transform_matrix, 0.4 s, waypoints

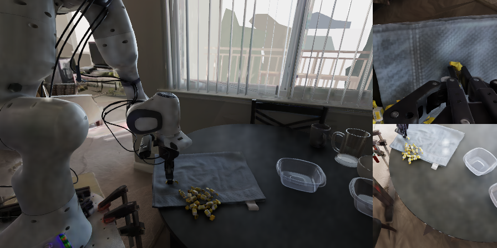R 375 83 29, 0 0 -100, 50 86 -1, 13. Camera 55 -508 557, 51 76 -40, 83 -55 0
matrix: -0.864 0.503 -0.003 0.375 0.503 0.864 -0.004 0.083 0.001 -0.006 -1.000 0.029; gripper: 0.013

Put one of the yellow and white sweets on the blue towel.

matrix: -0.865 0.502 -0.006 0.374 0.502 0.865 -0.006 0.084 0.002 -0.008 -1.000 0.029; gripper: 0.027
